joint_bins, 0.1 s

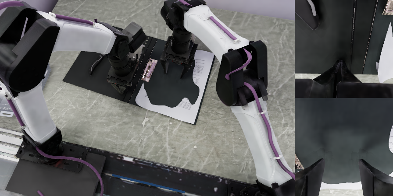R joints 38 152 141 -79 1 45, 369 6 28, 2 -1 -100, -13 -99 1, 54. L joints -27 103 58 -37 -3 -20, 263 167 16, 14 -2 -99, -13 -99 0, 0. Camera -111 -5 712, 46 10 -88, 22 -97 0

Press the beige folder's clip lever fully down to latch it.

128 127 130 125 128 128 152 128 127 129 127 128 128 0
